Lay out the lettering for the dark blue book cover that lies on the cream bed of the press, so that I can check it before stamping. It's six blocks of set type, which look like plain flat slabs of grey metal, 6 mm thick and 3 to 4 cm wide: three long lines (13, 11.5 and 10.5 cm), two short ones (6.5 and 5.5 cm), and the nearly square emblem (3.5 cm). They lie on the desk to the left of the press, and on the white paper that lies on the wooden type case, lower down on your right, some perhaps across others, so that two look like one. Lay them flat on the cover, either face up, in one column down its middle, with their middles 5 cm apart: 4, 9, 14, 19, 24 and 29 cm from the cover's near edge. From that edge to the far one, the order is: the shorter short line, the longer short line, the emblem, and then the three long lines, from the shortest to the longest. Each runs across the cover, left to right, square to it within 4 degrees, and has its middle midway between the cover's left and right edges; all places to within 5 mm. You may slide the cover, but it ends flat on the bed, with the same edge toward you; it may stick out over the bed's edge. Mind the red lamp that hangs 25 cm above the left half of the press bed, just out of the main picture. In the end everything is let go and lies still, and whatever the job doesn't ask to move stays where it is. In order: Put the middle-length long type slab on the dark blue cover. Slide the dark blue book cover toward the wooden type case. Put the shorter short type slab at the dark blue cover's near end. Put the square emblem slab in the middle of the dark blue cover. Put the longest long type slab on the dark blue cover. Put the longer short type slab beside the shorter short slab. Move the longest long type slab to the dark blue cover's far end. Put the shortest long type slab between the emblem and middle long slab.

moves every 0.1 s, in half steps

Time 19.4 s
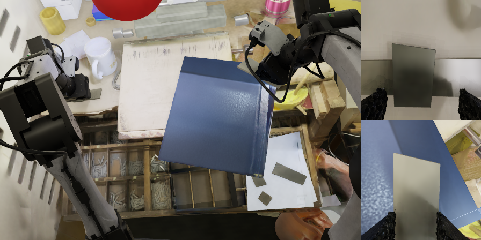C559 R534658378457584532558499581037 L408698392501594533599495511061

R412512505490456501490 L478468539515500512500
R416514503490458501490 L478462539517500512500
R420514503490460501490 L478462541517500512500
R431520493490460501490 L478462541519500512500
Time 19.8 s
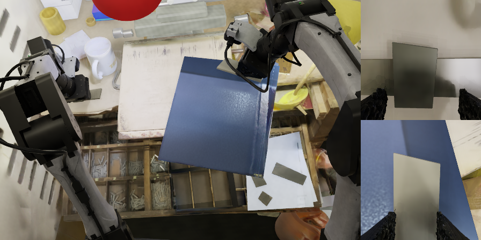C559 R523661383454586523542498591037 L408699392501595533599495511061

R444522488490460501490 L480462540519500512500
R456522485490464501490 L480462540519500512500
R462518484490468501490 L482462538517500510500
R468510479490476503490 L484464534517500508500
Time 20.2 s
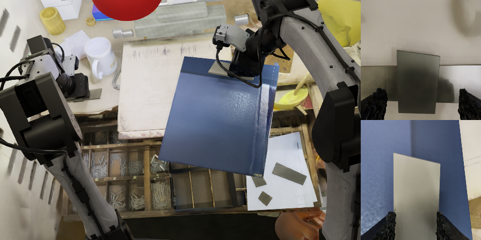C559 R518664385454588516529498596037 L406698394499594535599497511061

R473510477490480505490 L487468528513500507500
R477512474490484505490 L492478517509500505500
R479516476490486505490 L495484509
R480522478490488505490 L498490504
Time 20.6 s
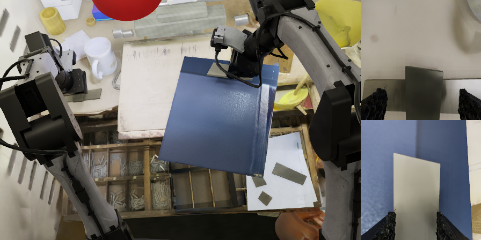C559 R518665384455588515525497597037 L405695397496592539599499511061

R480528478488488505490 L500490502
R480528478487488505490 L500492500
R479528476487490505490 L502494500
R479524476487492507490 L502494498
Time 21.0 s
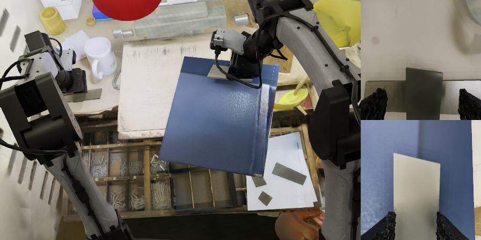C559 R518667384455588513523497597037 L405695397496592539599500511061

R479518476489492507490 L500494498
R480514478489492507490 L500494498
R480510480491492507490 L500494498
R482510482491494507490 L500494498
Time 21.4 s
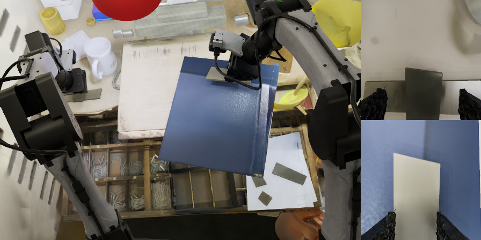C559 R516667383453588511521499598037 L405695397496592539599500511061

R488510485492496505490 L500494498
R495508490494498503490 L500496498
R499506494 L500496498
R502504496 L500496498
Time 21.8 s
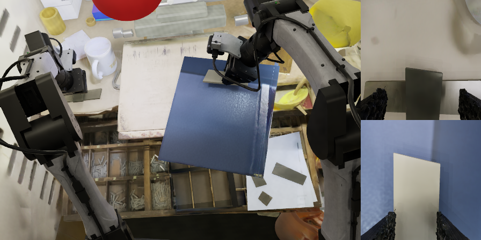C559 R515668382451587508519501598037 L405695397496592539599500511061

R502502498 L500496498
L500496498
hold
hold
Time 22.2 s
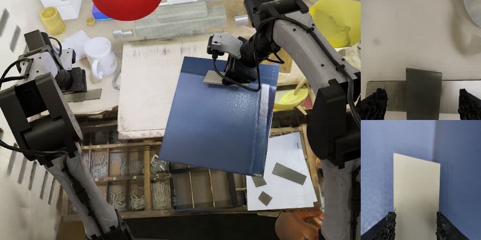C559 R515669381451587508519502598037 L405694397496592540599500511061

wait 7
R502504500 L502504496500502498500
R502510498500504498490 L503504494
R502514498 L503506492
R502512500 L507508491
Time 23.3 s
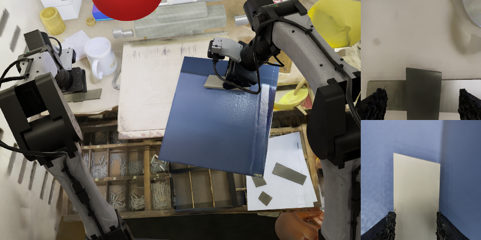C559 R515671380452588505519505598037 L405694397496592540600500510061

R501504506 L507518491
R499500510508502501490 L507526491
R499500510508502501490 L505526493
R499502510508502499490 L504524500
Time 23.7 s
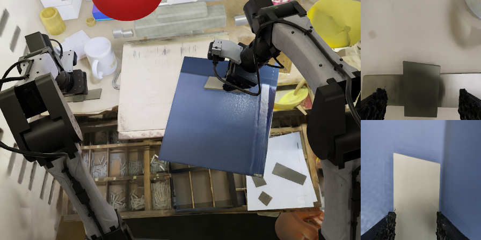C559 R515672379452587504519506598037 L406695395496592539600500510061

R499504510506502499490 L502524504
R499506510506502499490 L502526504
R499508510506502499490 L502528502
R499508510506502499490 L502530502
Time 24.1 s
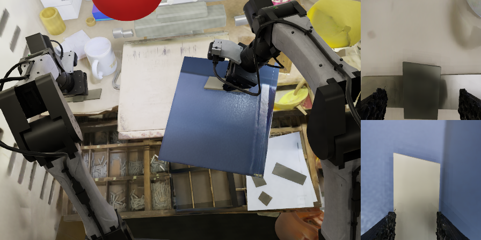C559 R515672379452587504519506598037 L406696395496592539600500510061

R499508508506502499490 L502530502
R501508510506502499490 L502530502
R499508510506502499490 L502530502
R499508510506502499490 L502528502
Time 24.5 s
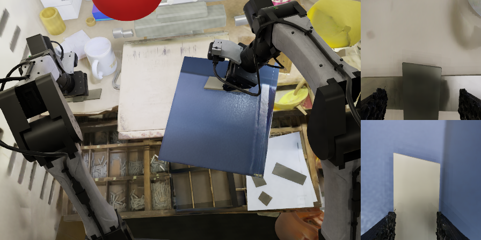C559 R515672379452587505519505598037 L406696396496592540600500510061

R499508510506502499490 L502528502
R499508508506502499490 L504528500
R499508510506502499490 L504530500
R499508510506502499490 L504526500
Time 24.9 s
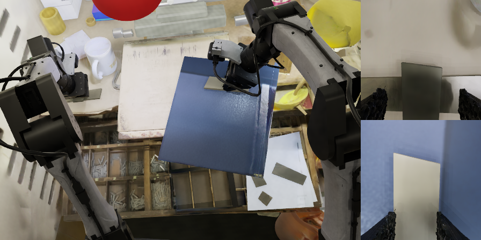C559 R515672379452587505519505598037 L406697395496592540600500510061

R499506510506502499490 L502520502
R501508510506502499490 L502516502
R499508510506502499490 L504518500
R499508508506502499490 L504518498
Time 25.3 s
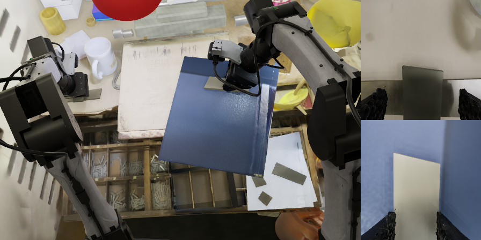C559 R515672379452587505519505598037 L405698396495591541600501510061

R499508510506502499490 L504516498
R499506510506502499490 L504512498
R499506510 L504506498
R499508508 L504502500
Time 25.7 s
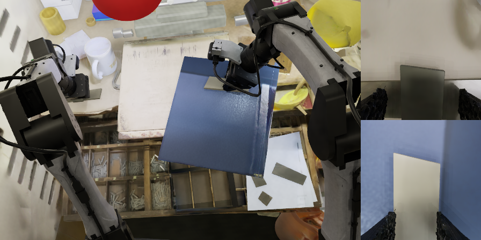C559 R515672379452587505519505598037 L406699396496591540600500510061

R499508510
R499506510 L504502500
R499506510
R499506510
R499506510
R499506510
R499500510
R499494510
R499494506506504499490
R498494502506504499490
R498494502506504499490
R498494502504504500490
R498494502504504500490
R498494502504504500490
R498494502504504500490
R498494502504504500490
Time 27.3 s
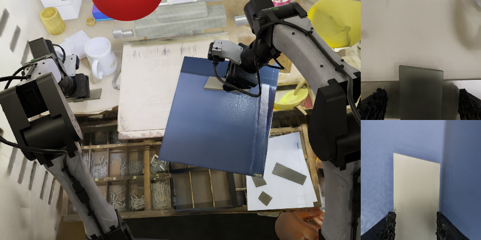C559 R515672379451587506519504598037 L406699396496591540600500509061

R498494502
R498494502
R498494500
R500494500
